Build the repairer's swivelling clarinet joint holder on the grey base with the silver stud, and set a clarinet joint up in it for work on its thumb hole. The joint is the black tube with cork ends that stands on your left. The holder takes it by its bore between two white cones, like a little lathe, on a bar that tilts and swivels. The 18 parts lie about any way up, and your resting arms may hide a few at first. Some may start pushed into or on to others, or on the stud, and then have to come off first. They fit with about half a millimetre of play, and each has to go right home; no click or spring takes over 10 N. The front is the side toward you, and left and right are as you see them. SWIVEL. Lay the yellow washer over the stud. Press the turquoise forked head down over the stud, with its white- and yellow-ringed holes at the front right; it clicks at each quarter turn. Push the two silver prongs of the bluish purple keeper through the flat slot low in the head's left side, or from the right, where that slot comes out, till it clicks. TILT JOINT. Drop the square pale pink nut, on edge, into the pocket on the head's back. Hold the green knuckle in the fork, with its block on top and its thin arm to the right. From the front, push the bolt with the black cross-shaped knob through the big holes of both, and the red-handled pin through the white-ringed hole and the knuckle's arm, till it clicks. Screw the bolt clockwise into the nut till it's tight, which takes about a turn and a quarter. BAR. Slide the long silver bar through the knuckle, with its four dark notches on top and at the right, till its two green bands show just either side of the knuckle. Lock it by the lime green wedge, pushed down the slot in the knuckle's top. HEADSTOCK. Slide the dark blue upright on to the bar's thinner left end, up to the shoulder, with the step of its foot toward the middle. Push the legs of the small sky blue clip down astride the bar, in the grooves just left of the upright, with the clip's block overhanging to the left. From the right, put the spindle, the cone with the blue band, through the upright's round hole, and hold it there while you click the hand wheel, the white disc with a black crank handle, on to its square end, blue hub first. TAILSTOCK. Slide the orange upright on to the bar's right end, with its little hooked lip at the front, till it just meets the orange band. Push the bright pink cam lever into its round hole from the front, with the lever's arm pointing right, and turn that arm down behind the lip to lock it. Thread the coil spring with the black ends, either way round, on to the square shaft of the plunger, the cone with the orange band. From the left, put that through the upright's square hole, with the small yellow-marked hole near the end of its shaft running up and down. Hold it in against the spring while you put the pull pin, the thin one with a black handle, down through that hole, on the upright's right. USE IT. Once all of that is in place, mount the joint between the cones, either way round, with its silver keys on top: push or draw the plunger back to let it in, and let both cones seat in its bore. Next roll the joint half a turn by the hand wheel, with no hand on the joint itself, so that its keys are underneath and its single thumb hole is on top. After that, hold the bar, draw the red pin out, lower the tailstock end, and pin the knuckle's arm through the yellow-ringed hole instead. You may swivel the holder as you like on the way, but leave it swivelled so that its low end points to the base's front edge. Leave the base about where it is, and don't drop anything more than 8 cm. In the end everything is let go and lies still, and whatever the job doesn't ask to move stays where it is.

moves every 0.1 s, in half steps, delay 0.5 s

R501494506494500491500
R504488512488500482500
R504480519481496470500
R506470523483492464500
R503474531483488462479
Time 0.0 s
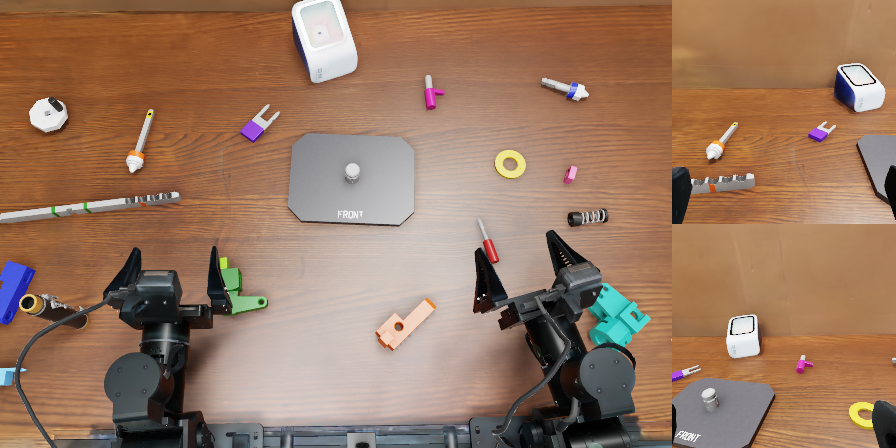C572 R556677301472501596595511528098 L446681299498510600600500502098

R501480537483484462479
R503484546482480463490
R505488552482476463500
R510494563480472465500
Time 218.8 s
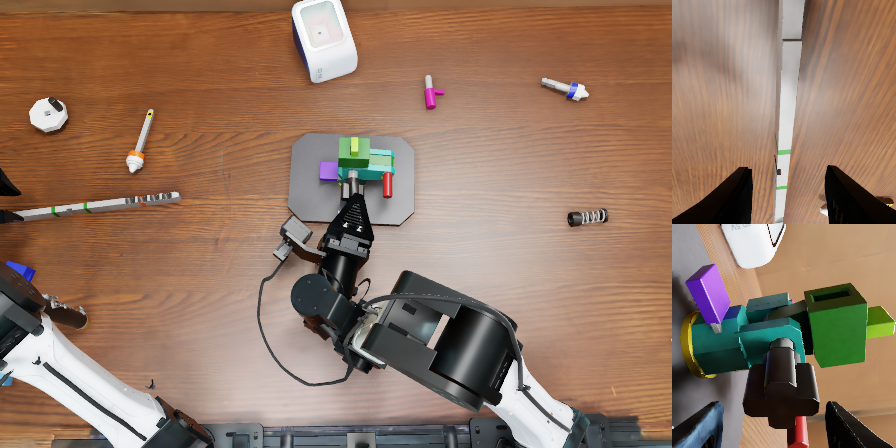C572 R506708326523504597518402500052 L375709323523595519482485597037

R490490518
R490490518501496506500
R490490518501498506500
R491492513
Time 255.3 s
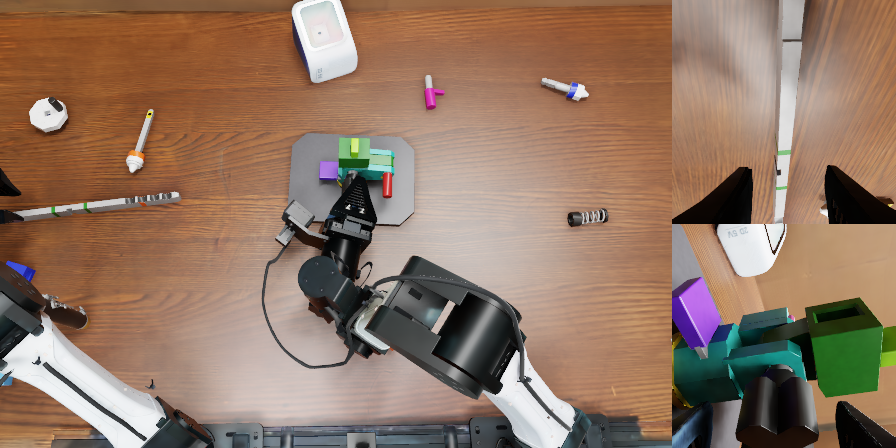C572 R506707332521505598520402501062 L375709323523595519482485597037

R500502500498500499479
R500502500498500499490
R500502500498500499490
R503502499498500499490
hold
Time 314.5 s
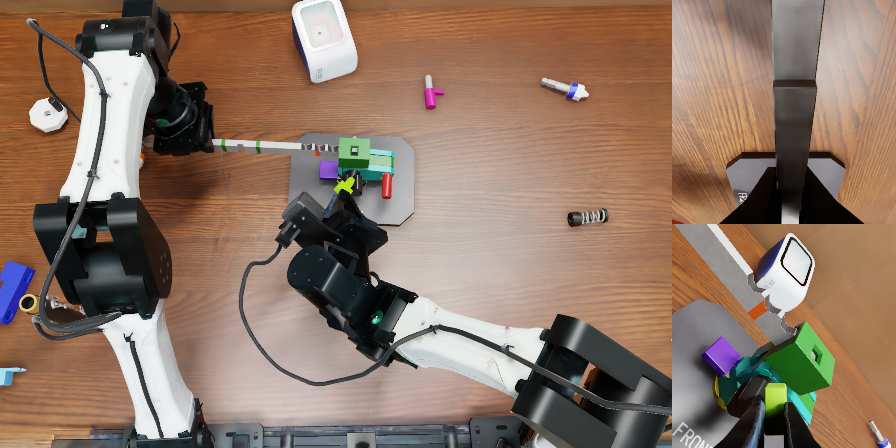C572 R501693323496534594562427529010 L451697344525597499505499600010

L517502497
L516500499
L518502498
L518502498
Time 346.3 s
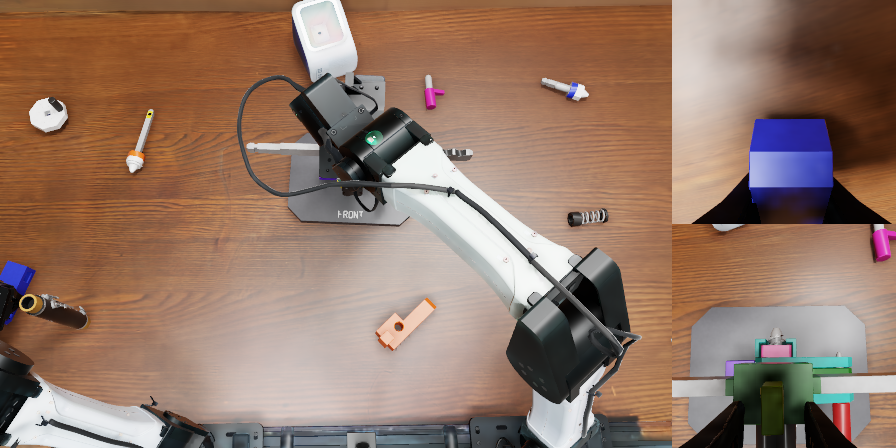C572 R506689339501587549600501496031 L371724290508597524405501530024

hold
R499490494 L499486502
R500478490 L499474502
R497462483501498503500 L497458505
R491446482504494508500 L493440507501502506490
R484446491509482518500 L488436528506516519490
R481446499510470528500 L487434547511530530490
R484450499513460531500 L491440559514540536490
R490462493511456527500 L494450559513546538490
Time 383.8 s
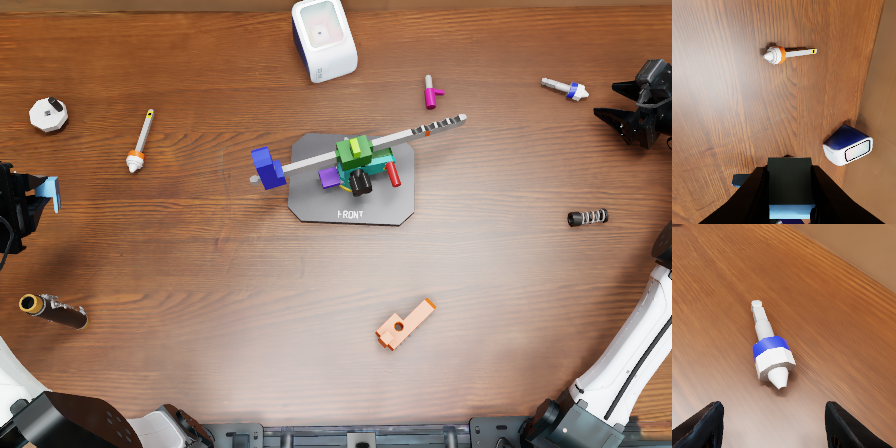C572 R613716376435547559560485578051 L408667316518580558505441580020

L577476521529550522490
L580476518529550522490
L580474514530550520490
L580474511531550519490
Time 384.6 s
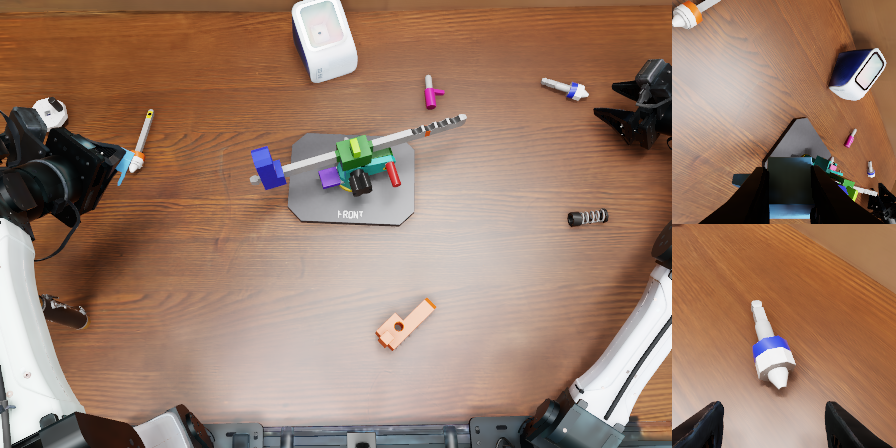C572 R613716376435547559560485578051 L430667326531573561553433553020

L582480500535550517490
L583482499535550517490
L583482492536550515490
L584480490536550515490
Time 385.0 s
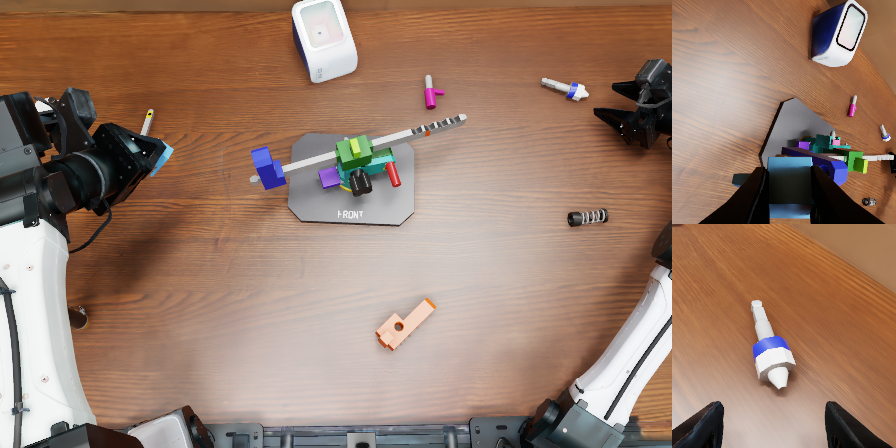C572 R613716376435547559560485578051 L443667328539569560569434530020

L584482487537550513490
L584484487537550513490
L582490483535548512490
L583490482538548512490
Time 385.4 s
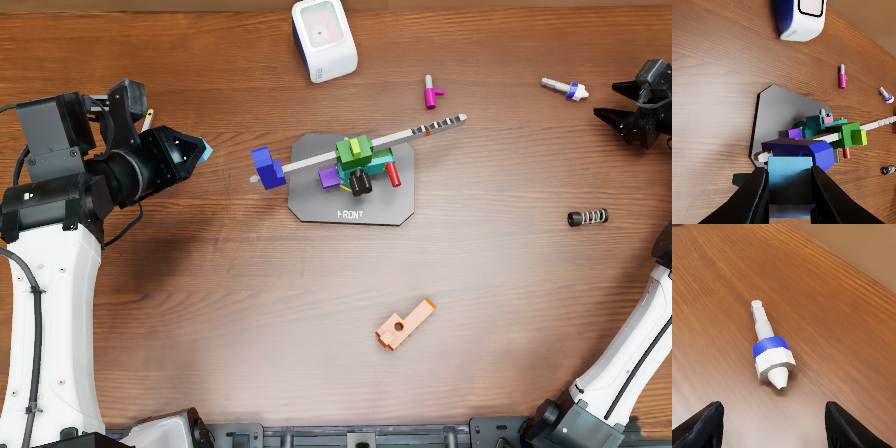C572 R613716376435547559560485578051 L455668330548565559579438504021

L582494479539548510490
L583496474539548510490
L589512466533550508490
L583516467533548508490
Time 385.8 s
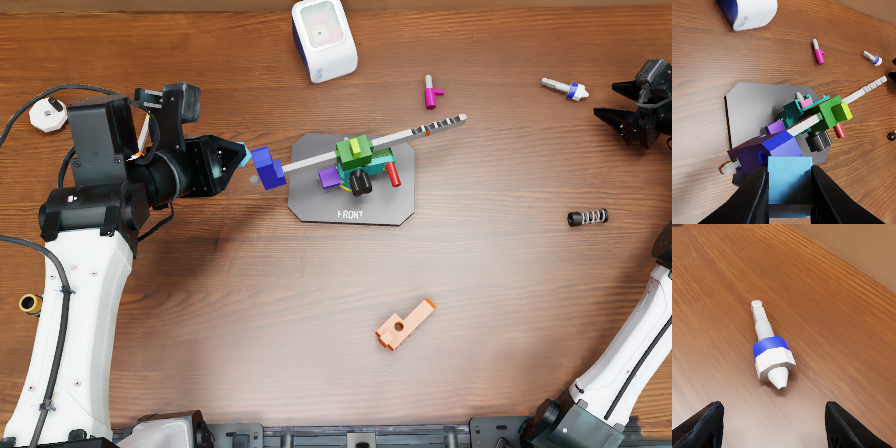C572 R613716376435547559560485578051 L468670329557561555581446477021

L577522468536546508490
L576528470537546506490
L554524474524534504490
L550532473519532504490
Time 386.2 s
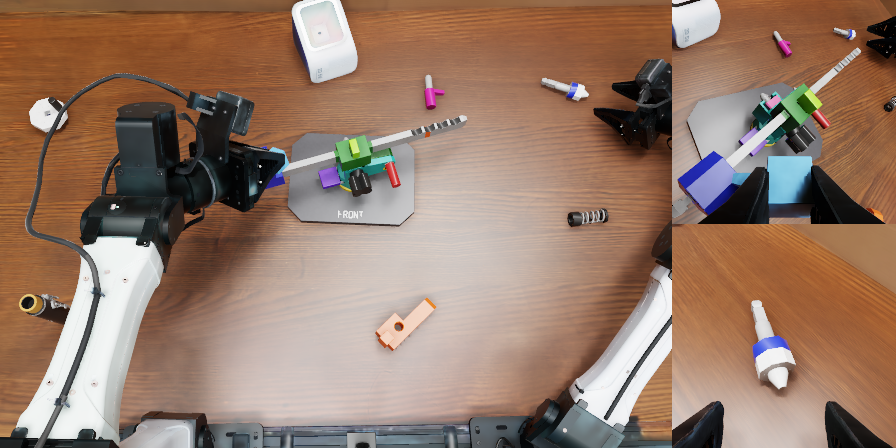C572 R613716376435547559560485578051 L481672327566555551575457450021

L551538475525534503490
L550540473523532501490
L543554469518530502490
L539558468519526501490
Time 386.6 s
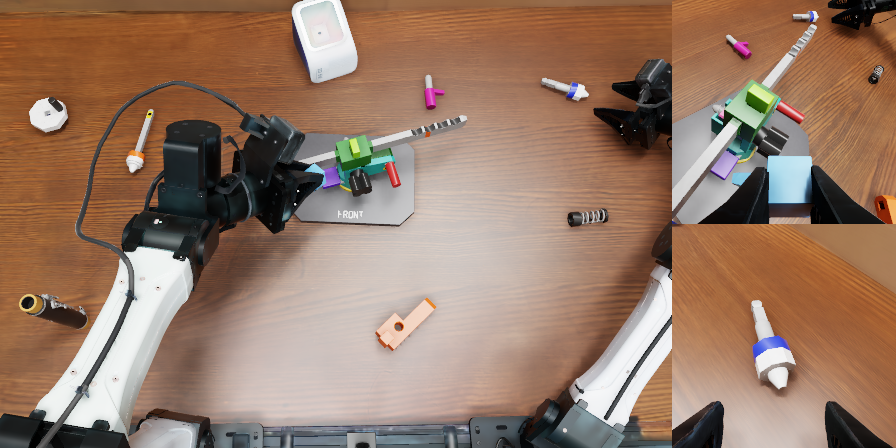C572 R613716376435547559560485578051 L493677323574550545564471429021

L540566467517526500490
L529550472512522501490
L523550467509520501490
L523548463514520500490
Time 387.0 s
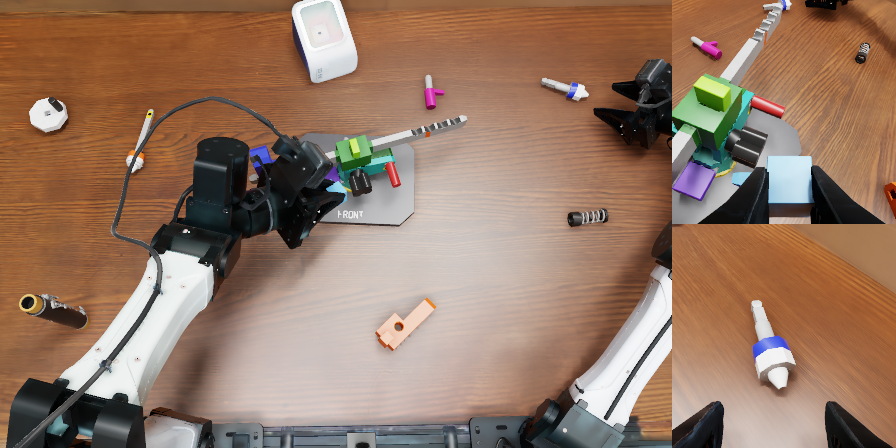C572 R613716376435547559560485578051 L500685320578547540554480418021

L524564454513522499490
L517552461507518500490
L515546457507518500490
L515536457514518497490
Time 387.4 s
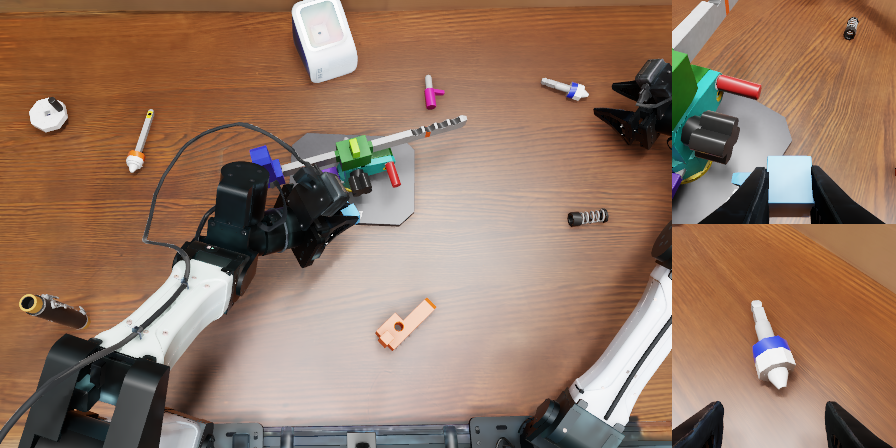C572 R613716376435547559560485578051 L505696316581546536546487412021

L516540452511518498490
L511538456506516499490
L509528470506514499490
L509522480507512497490
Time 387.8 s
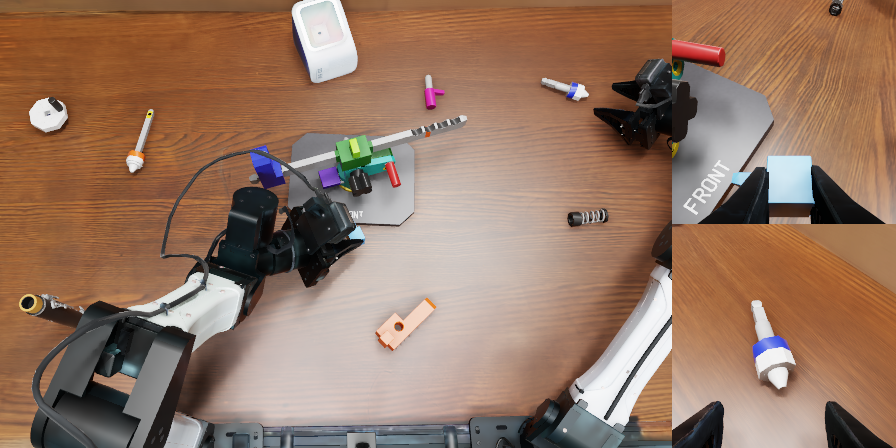C572 R613716376435547559560485578051 L507706311583545533540492409021

L509520484504510498490
L507516483504510498490
L506506487504510498490
L508506491504510498490
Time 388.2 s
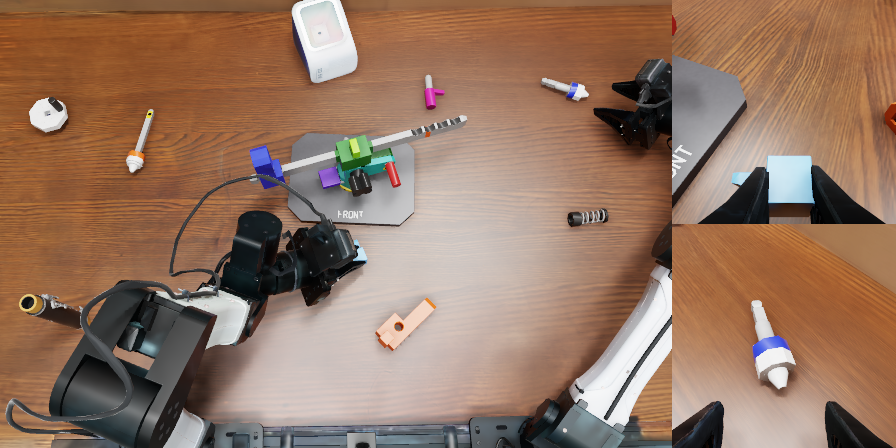C572 R613716376435547559560485578051 L508713305585543531536497407021

L507508493504508498490
L507510493502508497490
L507510493502508497490
L507506493502508497490
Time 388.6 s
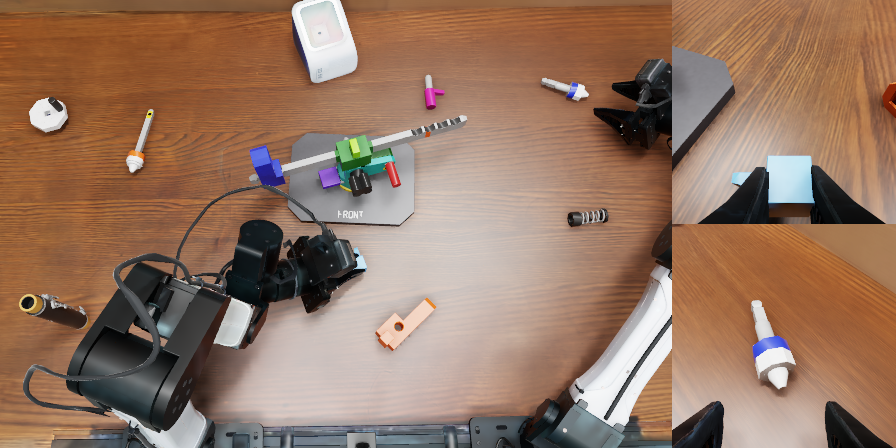C572 R613716376435547559560485578051 L508717303585543530534498406021

L507500493502508497490
L507494493503508495490
L509494494503508495490
L507494493502506497490
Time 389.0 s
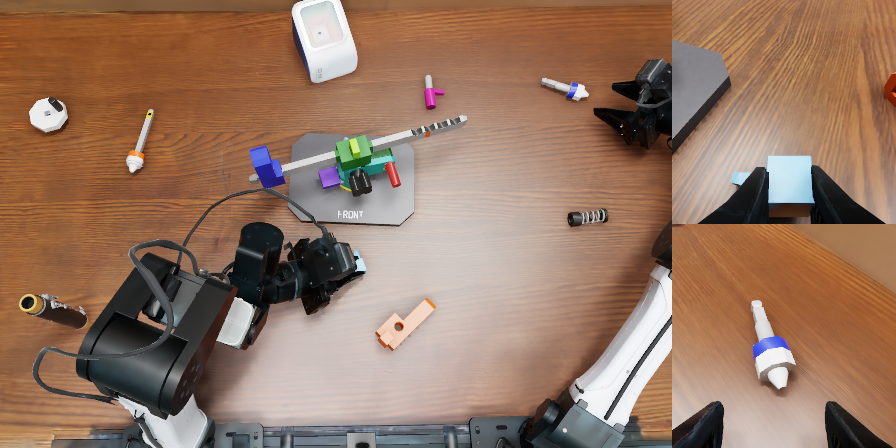C572 R613716376435547559560485578051 L508719303585543529533498406021

L507496493502506497490
L506494495502506497490
L504496498
hold
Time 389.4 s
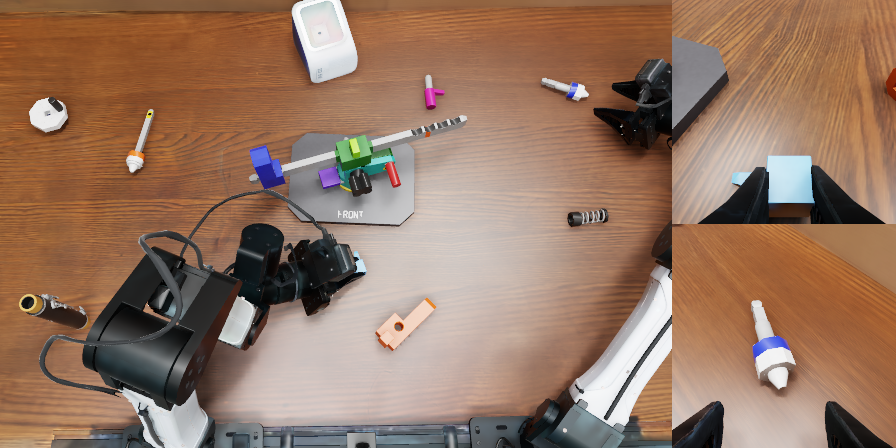C572 R613716376435547559560485578051 L508720303585543529533498406021

hold
hold
hold
L499498504
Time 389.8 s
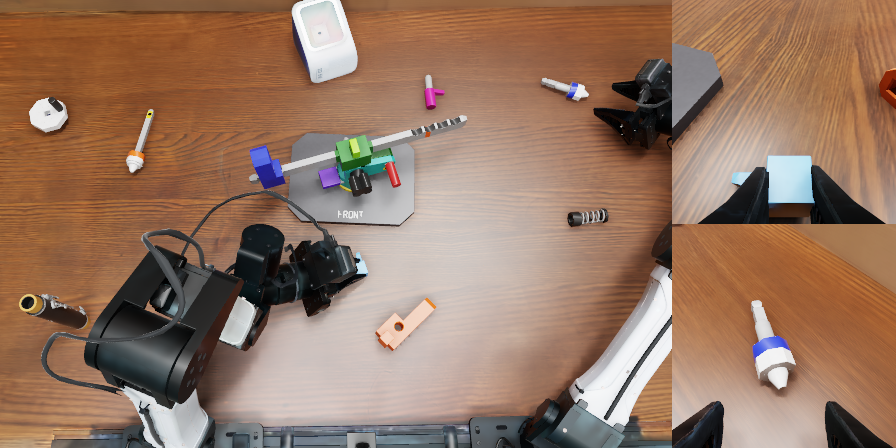C572 R613716376435547559560485578051 L509720302587542528531498405021

L499498504
L501498503
L502498504
hold
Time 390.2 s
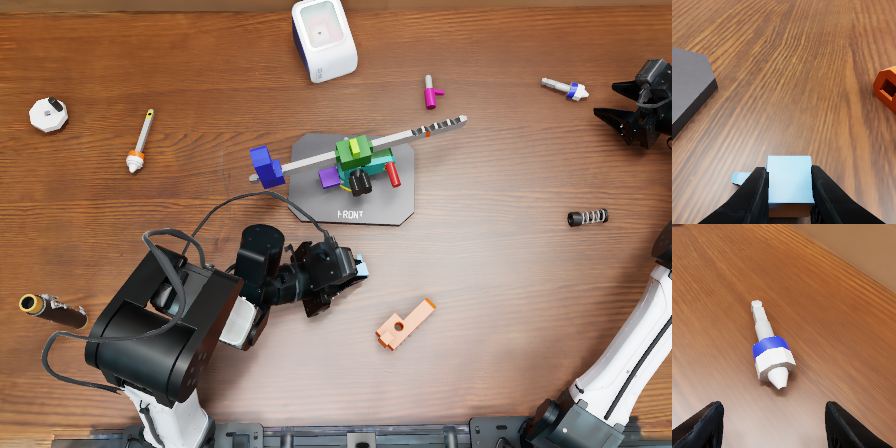C572 R613716376435547559560485578051 L509720301587541527530498405021

L499498504
L499498504
L501498503
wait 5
L501502503
L499504502
L499508502499500502490
L499512502
L499508502
L500508500
L500504500
L500504500
L501504498
L499504497
L498504499
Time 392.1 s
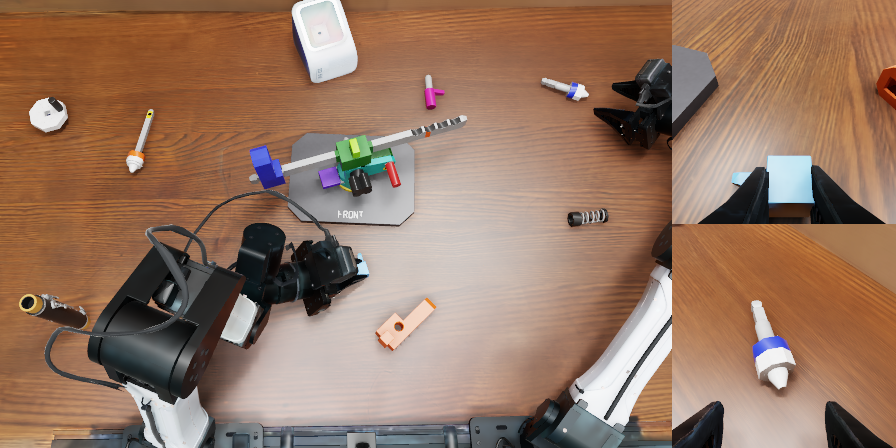C572 R613716376435547559560485578051 L509720302587542526530498405021

hold
hold
L499504497
hold
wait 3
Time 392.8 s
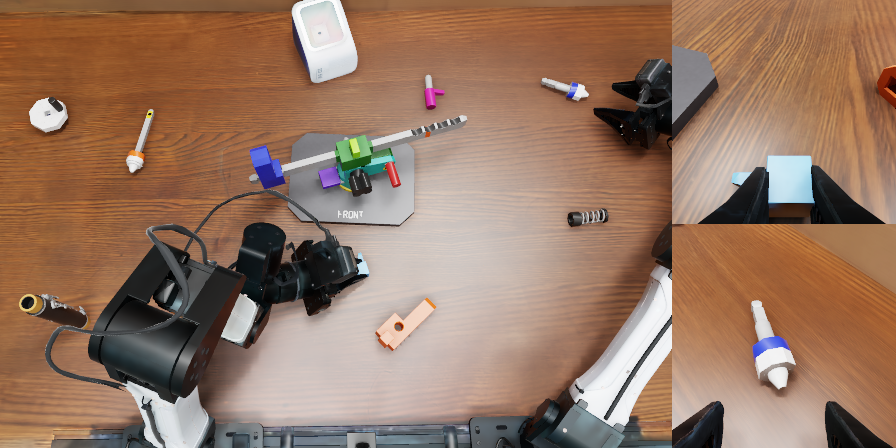C572 R613716376435547559560485578051 L509720302587542526529499404021

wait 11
L498502499499500502516
L500500500500500500516
L498498503500500500513
L498492503
L499490504
L499490504
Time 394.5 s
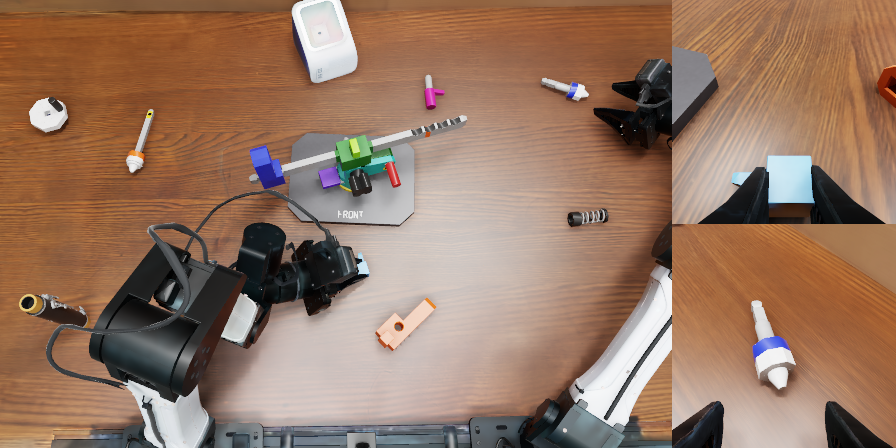C572 R613716376435547559560485578051 L509721302587541526529499404021

L499490504
L499490504
L499490504
L499490504
L499490504
L501490506
L501490506
L501490506
L503490507
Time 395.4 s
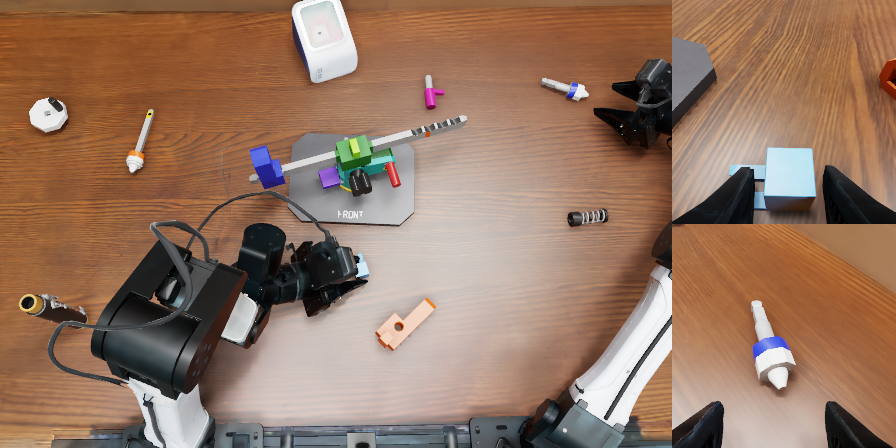C572 R613716376435547559560485578051 L509722302587543526530498405035

L503490507
L503490507
L503492507
L503492507
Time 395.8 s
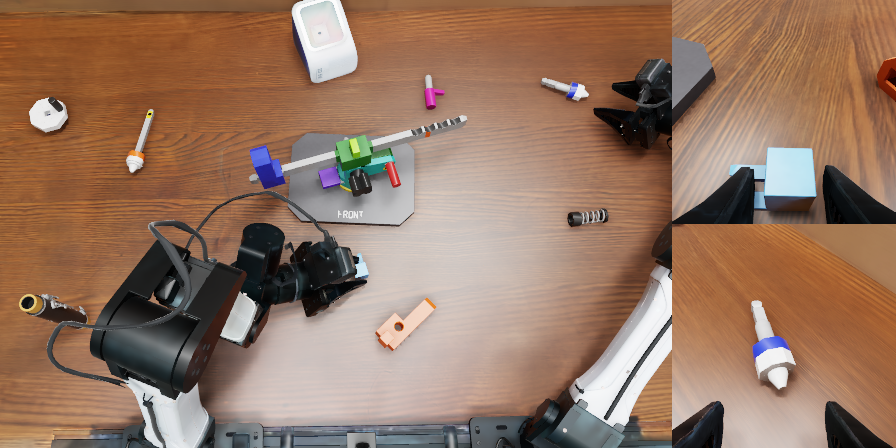C572 R613716376435547559560485578051 L509722301587542525529497404035

L502494504
L501496503
hold
hold
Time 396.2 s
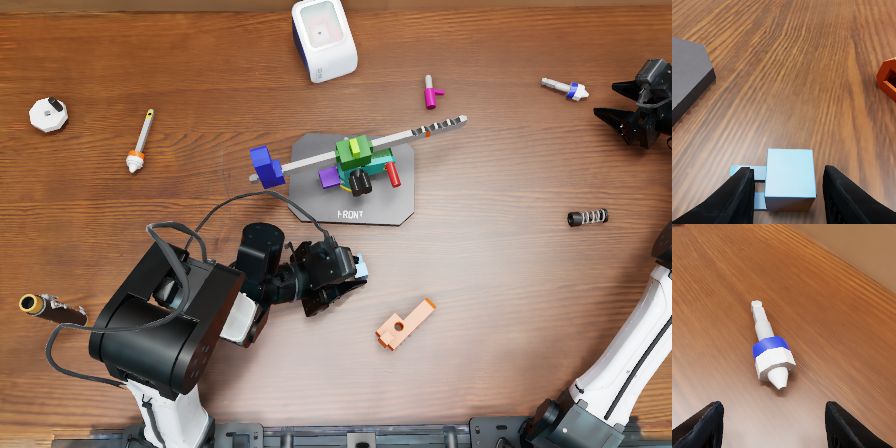C572 R613716376435547559560485578051 L509721302587542525529497404035

hold
L489496498
L479490495
L468482490497500501500
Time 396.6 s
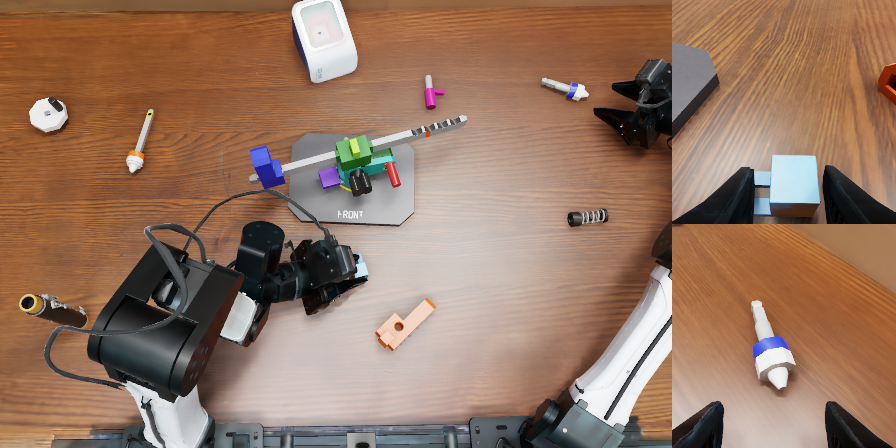C572 R613716376435547559560485578051 L509721302587542526529498404035

L464478482494500501500
L482464490485498504513
L502452497477494506513
L519434511474488506507
L524422521473482508500
L523442513467476513500
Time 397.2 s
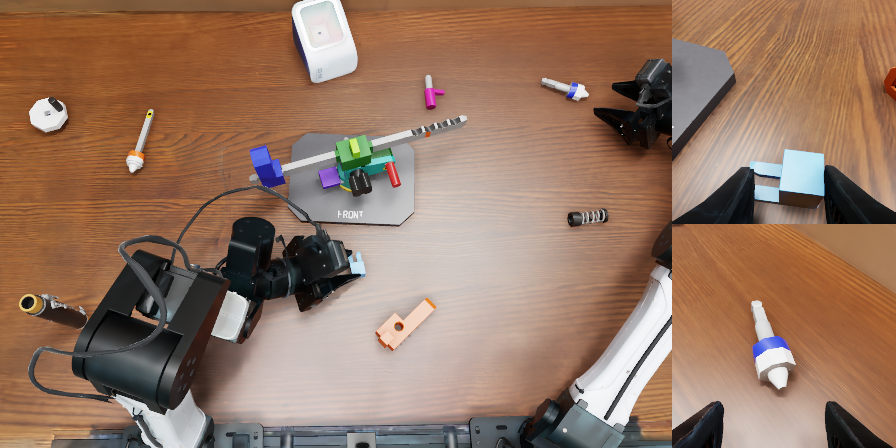C572 R613716376435547559560485578051 L505718304586542528532498405035

L520462509464470514500
L517486504462466517500
L513498502460464519500
L509506501462462520500
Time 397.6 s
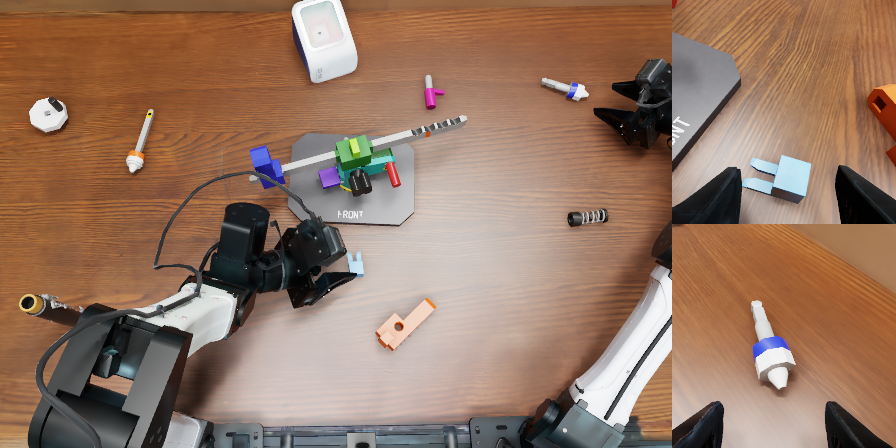C572 R613716376435547559560485578051 L504710303583550524535486408048

L509510501465460520500
L507516500466458521500
L507520500467456523500
L504524501470454526500
